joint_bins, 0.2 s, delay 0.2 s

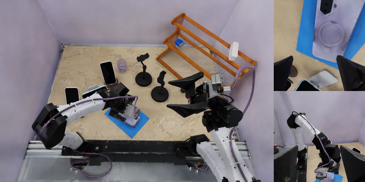R joints 11 37 38 52 -60 50, 120 -116 440, 13 91 40, 99 -13 -2, 89. L joints -45 83 52 -37 8 69, 224 92 70, 15 -35 -93, -88 39 -28, 89. Camera -152 11 957, 48 -1 -88, 0 -100 1

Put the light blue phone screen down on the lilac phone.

128 128 128 128 128 128 255 123 123 121 142 102 116 255
